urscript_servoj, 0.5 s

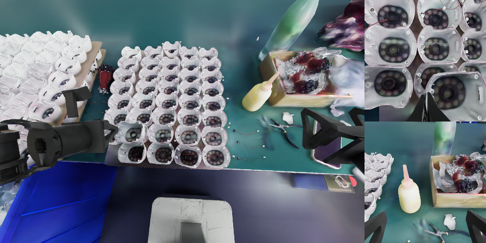R joints 32 -4 -2 127 -3 -25 1, 438 -247 191, 94 0 -35, 1 -100 2, 89. L joints -13 52 -22 -120 87 35 -42, 422 239 95, 48 -20 -86, -1 -98 22, 4. Camera 312 39 424, 40 4 -92, 4 -100 -2
servoj([0.5577, -0.0690, -0.0423, 2.2135, -0.0540, -0.4393, 0.0184]) # right
rq_move(3) # right
servoj([-0.2273, 0.9108, -0.3841, -2.0963, 1.5218, 0.6151, -0.7364]) # left
rq_move(245) # left

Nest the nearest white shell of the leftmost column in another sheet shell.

servoj([0.5625, -0.0671, -0.0381, 2.2150, -0.0511, -0.4358, 0.0157]) # right
servoj([-0.2129, 0.9183, -0.4002, -2.0687, 1.4976, 0.5943, -0.7180]) # left
rq_move(255) # left
